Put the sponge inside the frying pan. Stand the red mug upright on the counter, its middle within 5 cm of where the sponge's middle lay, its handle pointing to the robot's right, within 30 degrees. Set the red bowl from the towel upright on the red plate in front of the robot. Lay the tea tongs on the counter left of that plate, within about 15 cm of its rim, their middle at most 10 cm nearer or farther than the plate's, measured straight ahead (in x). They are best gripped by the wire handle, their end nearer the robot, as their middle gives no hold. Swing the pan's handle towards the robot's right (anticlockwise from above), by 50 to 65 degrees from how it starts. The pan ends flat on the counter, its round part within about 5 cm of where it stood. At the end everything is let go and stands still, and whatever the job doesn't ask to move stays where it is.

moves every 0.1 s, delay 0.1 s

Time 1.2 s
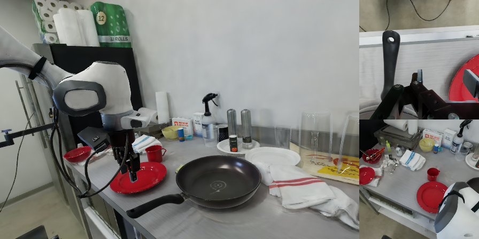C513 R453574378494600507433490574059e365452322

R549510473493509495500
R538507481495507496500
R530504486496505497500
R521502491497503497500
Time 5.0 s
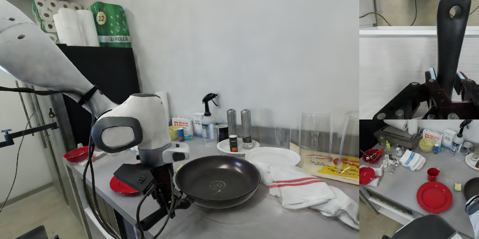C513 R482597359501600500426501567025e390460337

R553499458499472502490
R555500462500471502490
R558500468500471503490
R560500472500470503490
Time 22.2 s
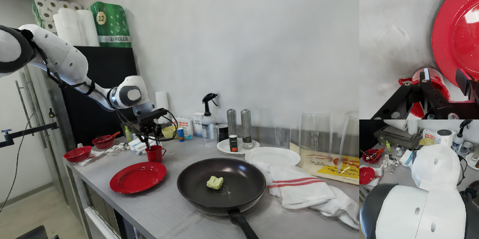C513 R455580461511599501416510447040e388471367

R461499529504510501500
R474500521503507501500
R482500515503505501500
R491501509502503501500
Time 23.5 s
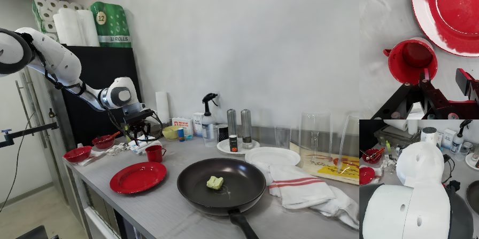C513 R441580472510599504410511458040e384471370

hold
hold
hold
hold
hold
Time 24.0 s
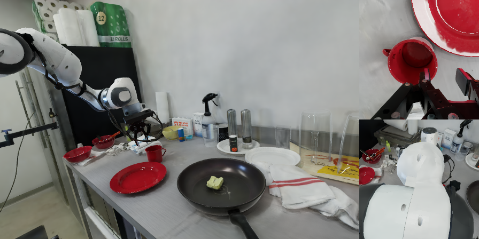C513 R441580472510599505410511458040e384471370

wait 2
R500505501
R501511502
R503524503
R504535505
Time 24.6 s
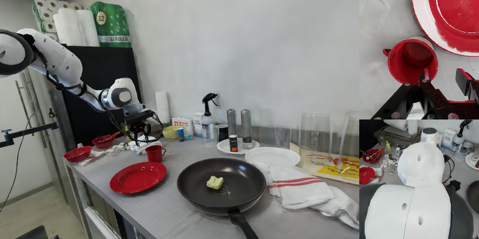C513 R442581472510599505410511458040e385472370

R505539504
R506539504
R506529503
R506519502
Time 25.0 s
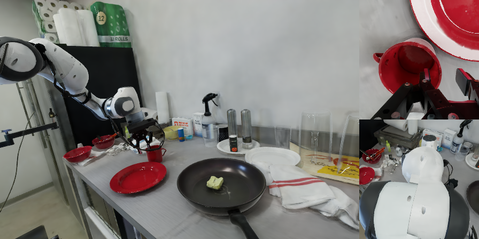C513 R442593473509599505410510458040e387476374

R505509501500500498460
R504503501500500498460
R503500500500500498462
R503499499499500498472
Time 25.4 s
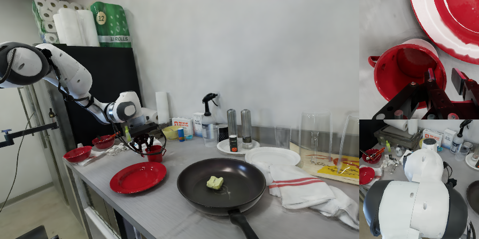C513 R443597474509599505410510458023e389479376

R503499498499500499481
R502499498499500499491
R502499498499500499493
R502499498499500499493
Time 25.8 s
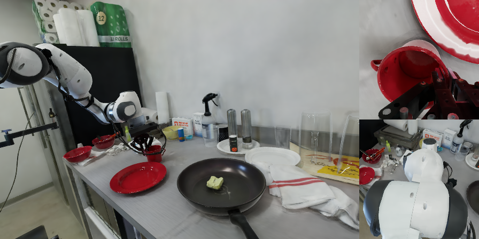C513 R443597474509599505410510458008e389479376

R502494498499500499493
R502489498
R502479498
R501469497
R499468495
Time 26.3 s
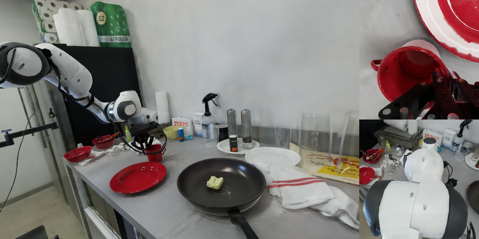C513 R444595475510599506410511458008e388478376

R498470494
R497478493
R496486492
R495491492
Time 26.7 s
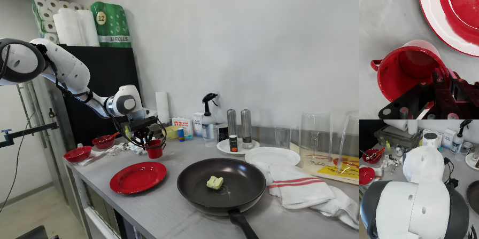C513 R444589475510599506410512459007e388477374

R495493492
R495493493
R495493493
R496493494
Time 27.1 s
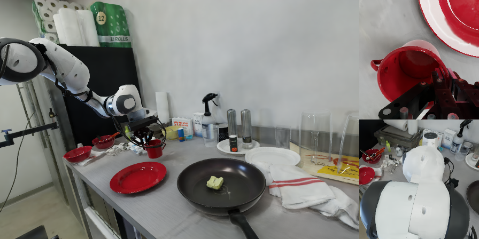C513 R444589475510599506410511459007e387476374

R496494495
R497496496
R498499497
R499501497
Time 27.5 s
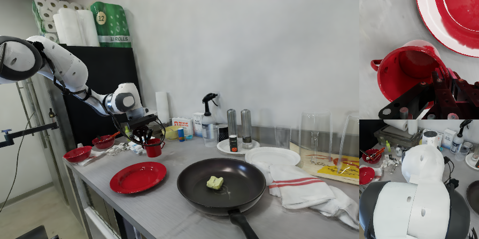C513 R443587474510599505410511458007e387475373

R500502497
R501502498
hold
hold
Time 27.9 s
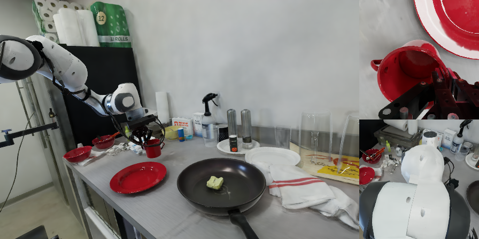C513 R443587473509599504410510458007e387475373

R501499502
R500499502
R500500502
R501500502
hold
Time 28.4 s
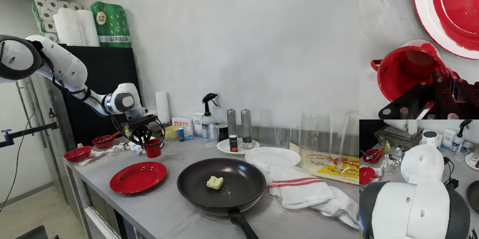C513 R443587473510599504410511458007e386475373

hold
hold
R501501502
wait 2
R504501498500503500493
R507501495500505500493
R518501488500514500493
R526501482500522500493
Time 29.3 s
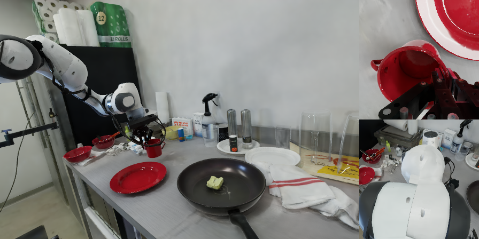C513 R445587472510599504409511460007e387475373

R536500474500531500493
R542500468500537501493
R545500465501540501493
R545500465501542502493
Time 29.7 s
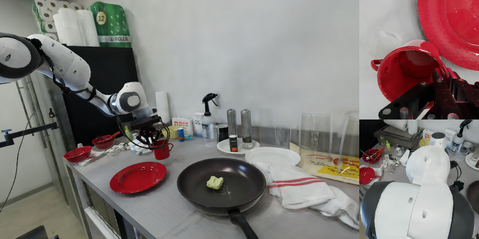C513 R457587465513599501402513487007e388475372

R542500467500540503493
R539501470500539504493
R534508475500534504493
R531515481500531503493
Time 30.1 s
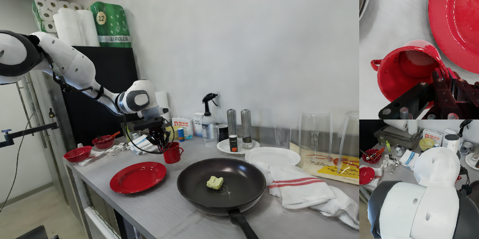C513 R471586453514599498404514525007e390475371

R521525489499523503493
R513532496499516503493
R506530503499510503493
R504525507500507503493
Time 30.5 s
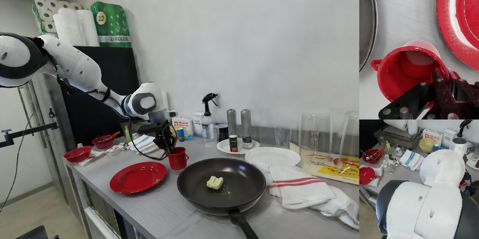C513 R477591447512599494411513543007e393477372

R504516509501505502493
R504509509501504502493
R504505508501503502493
R504504508501503502493
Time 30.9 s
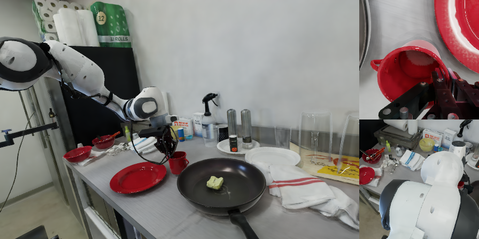C513 R477595447511599493412513545007e394480373

R503504507501503502493
R503505506501503502493
R502505505501503502493
R501504503
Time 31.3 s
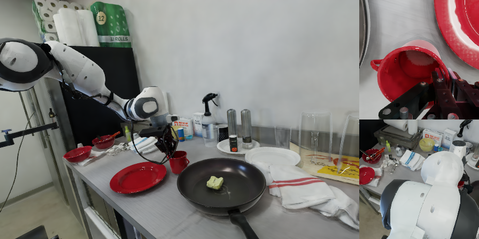C513 R478595448511599494413512547007e395481374

R499503502
R498500501
R497499500
R497498500
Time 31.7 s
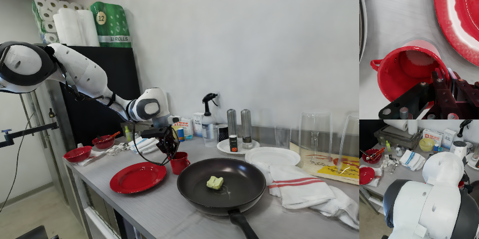C513 R479596449510599495413511548007e396482375

R498498499
R498499499
R499499498
R499499498
R499499498
R499499499
R499499499
R499498499500500500528
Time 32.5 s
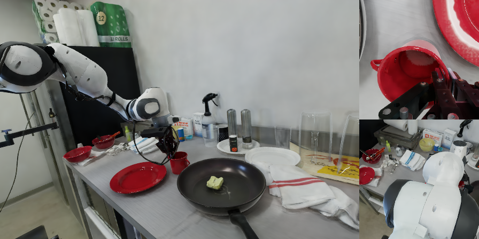C513 R479596449510599495413511548007e396482374

R499497499500500500528
R498492499500500500527
R497487499500500500518
R495473500499500500509
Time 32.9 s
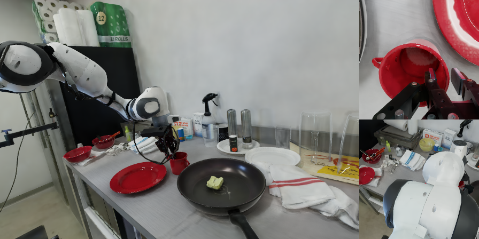C513 R479595449510599495413511548030e396481374

R494460501
R478454513499500500511
R463454524500500500511
R443474538500500500509
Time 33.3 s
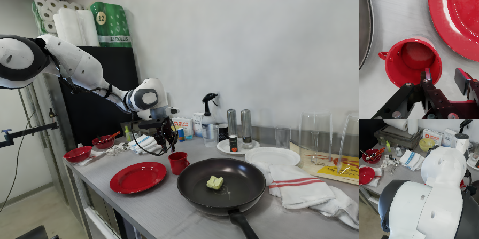C513 R476584451508600495413510549042e393478372

R430494547500500501500
R424511550
R424520549499502501500
R427523548
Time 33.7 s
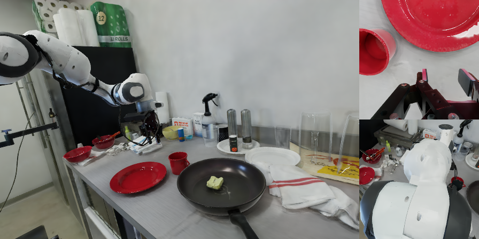C513 R455579466506600497413507549046e386475373

R430524548499502501500
R432523551500502501500
R433522554
R433522557501503501500
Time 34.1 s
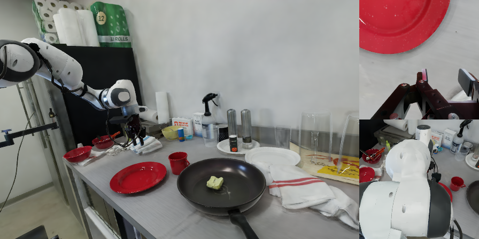C513 R431583480504600497414505550046e380478379

R432522559501503501500
R432523560
R432523560500502501500
R437523558500502501500
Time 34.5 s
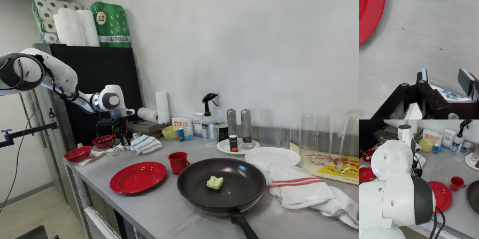C513 R408587496502600499414502552046e374484386

R441523555501502501500
R452521548
R461519541
R473516532500502500500
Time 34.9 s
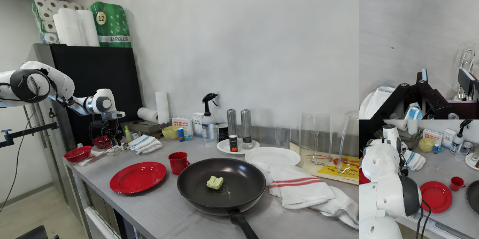C513 R389591509500600500415500553046e369493394

R482514525
R491512517
R496511511
R498510507
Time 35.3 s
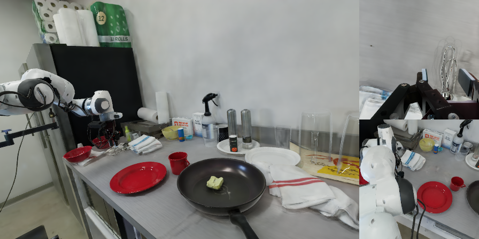C513 R384592515499600500416500554046e367500398

R498509505
R498509504
R498509504
R498509503
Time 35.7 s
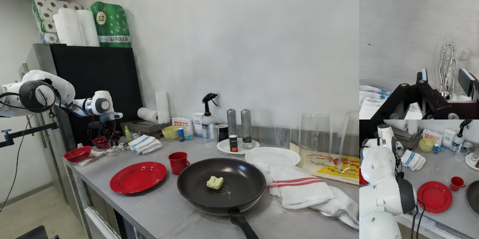C513 R383593516499600500416499554046e367501398

R499507503
R500503502
hold
R502498500
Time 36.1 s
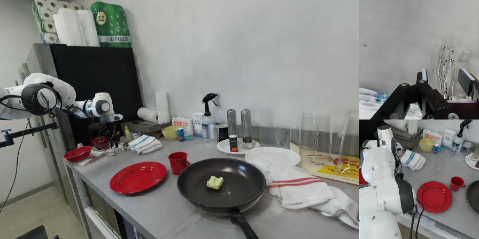C513 R383595516499600500416500554046e367503399

R502497499
R501498498
R500499498
R500500498
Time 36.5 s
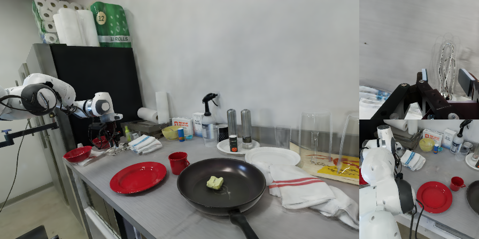C513 R383595517500600500416500554046e366504400

R499500498
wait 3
R496502497
R491505495
R483514492
R476522489500501500500
R480528492
R486530494
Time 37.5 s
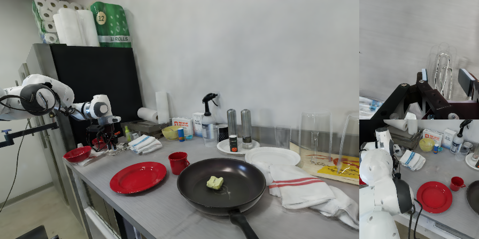C513 R378599515500600498416501554046e365504400

R494524497
R500519500
R502512502503501500460
R502508504503501500460
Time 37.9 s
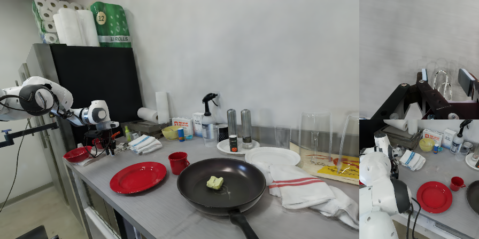C513 R376606513500600497416502555045e364504400

R501506505503500500460
R501504505503500500466
R501504505503500500475
R501504505503500500477
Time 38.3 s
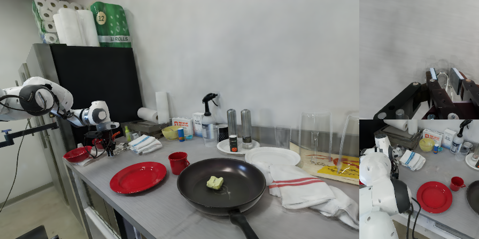C513 R376607513500600497416502555023e364504400

R499499499503499500477
R497494492502498500477
R494477480500496500490
R491460470499493500490
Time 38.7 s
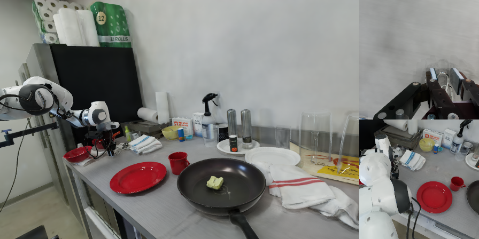C513 R376607514500600500416500555023e364502399

R492447469499492500490
R493440470500491500490
R496450474499492500490
R497463476498493500490
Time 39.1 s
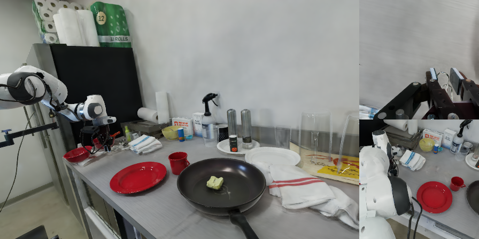C513 R375595509500600501414499551023e363492394

R497479480497495500490
R497490484497495500490
R498495487497496500490
R498496489498496500490
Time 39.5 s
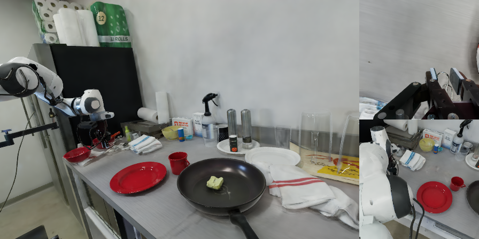C513 R374589506500600502413499550023e363487391

R498494491498496500490
R498492492498496500490
R498492494499497500490
R499493495
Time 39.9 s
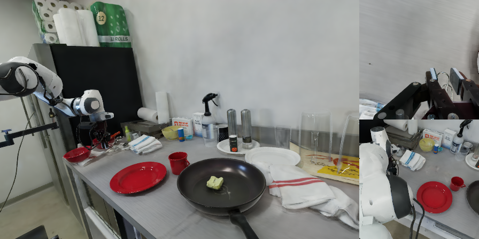C513 R374589505499600501412499548023e363486390

R501496496
R502499497
R503502499
R502503500
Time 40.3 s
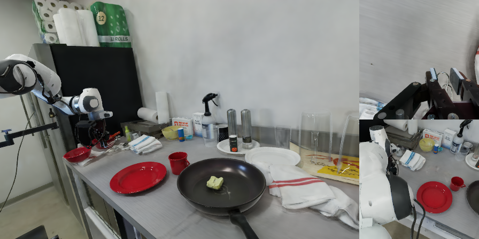C513 R373587504499600500411499546023e363484389

R501502501
R500501502
R500501503
R500501503
R500501503
R500501503
R500501503
R500501503
R502500496
R503500489
R507500470500502499490
R510498451
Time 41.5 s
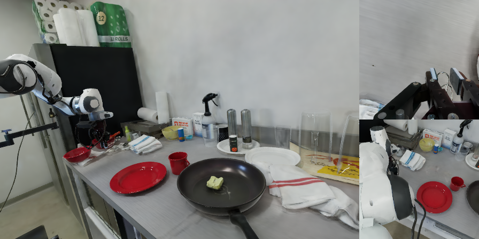C513 R374588502499600499411500547023e363483388

R515497429501504499490
R519496412501506500490
R523499401502507500490
R525503395502508500490
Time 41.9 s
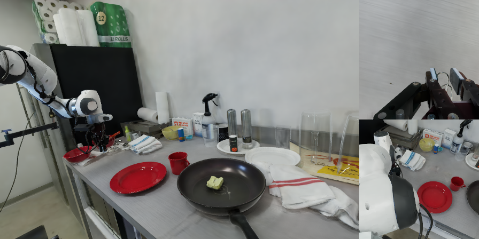C513 R378589487500600498413501549023e364475380

R524510399502508500490
R523514405502508500490
R518522424503507500490
R515529440503506500490
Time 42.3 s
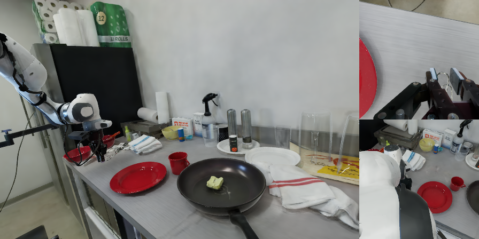C513 R386594461500600497417501556023e365464366

R510531460503505500490
R507531475503503500490
R505523488503502500490
R504517496503502500490
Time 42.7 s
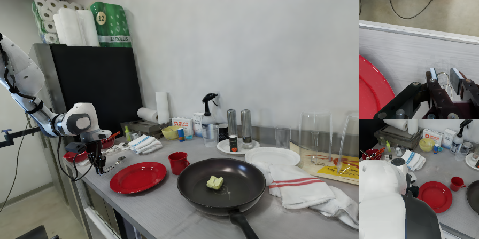C513 R389602449500600497419501559023e366462362

R505510500503502500490
R505505502503502500490
R504502502502502500490
R504501501
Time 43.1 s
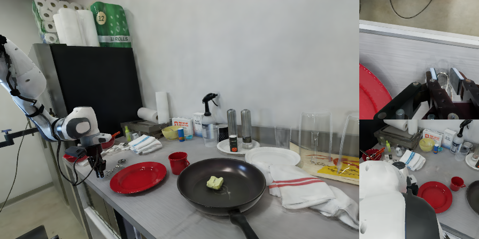C513 R389606447500600498419501559023e366463364

R504501501
R504501501
R504501501
R502501500
hold
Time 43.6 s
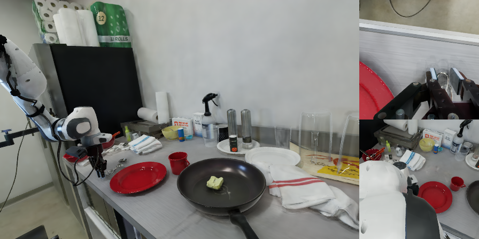C513 R390606448501600499420501560023e366463364

hold
R498500500
hold
hold
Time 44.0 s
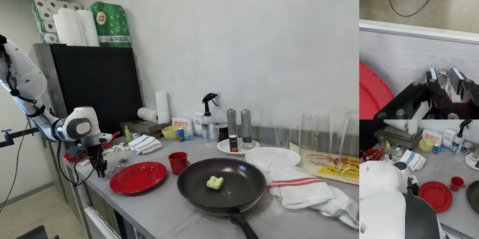C513 R390606448500600500420500560023e366463364

hold
hold
hold
R500500499500500500524
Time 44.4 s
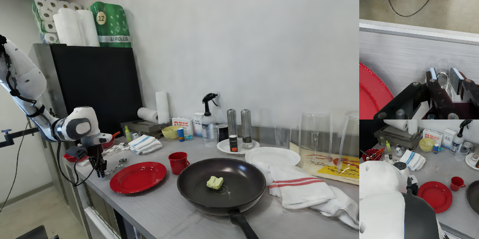C513 R390606448500600500420500560023e366463364

R500499499500500500524
R500493499500500500524
R500486500500500500516
R498469503501501501507
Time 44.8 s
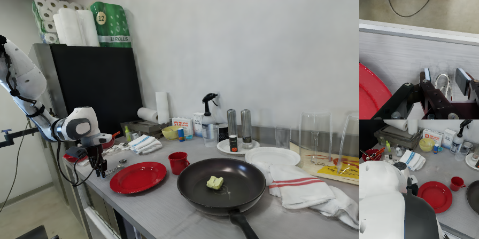C513 R390607448500600499420500560043e366463364

R494453505
R474447519505505505500
R455447533508510509500
R437458547511514512500
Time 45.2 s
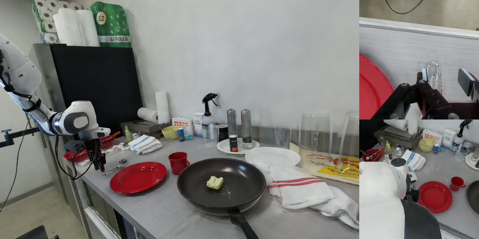C513 R387597452498600505421496561046e365460359

R426470555512516514500
R423479560513517515500
R424484564514518515500
R430489564513518514500
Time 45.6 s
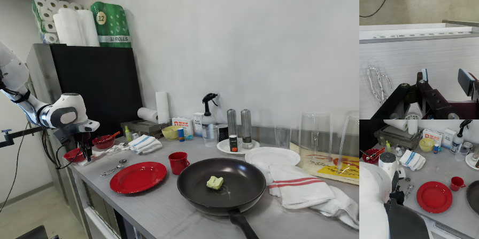C513 R365587466486597520433476570046e361459357

R435491563513517513500
R446494556511515511500
R454495550509513510500
R467496539506510508500
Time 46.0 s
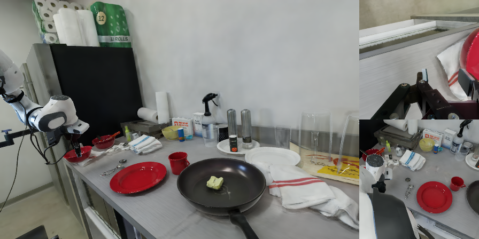C513 R346584481479591536447459574046e358462363

R476496531504508507500
R485497522502505505500
R490497516501504504500
R493497512501503503500
